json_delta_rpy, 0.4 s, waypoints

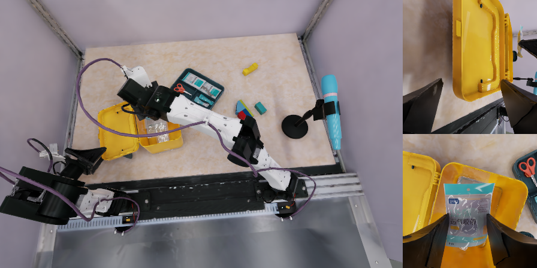R 328 171 166, 61 32 -72, 43 -90 -4, 59. L 184 375 95, 87 -40 -29, 9 -46 89, 89. Camera -36 -3 840, 34 -1 -94, -8 -100 -2

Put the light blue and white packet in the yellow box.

{"right": {"position": {"x": 2.4, "y": -0.2, "z": -70.6}, "rotation": {"roll": -4.0, "pitch": 2.7, "yaw": -0.6}, "grip": 0.20}, "left": {"position": {"x": -0.1, "y": -0.1, "z": 0.0}, "rotation": {"roll": -0.2, "pitch": 0.0, "yaw": 0.1}, "grip": 0.98}}
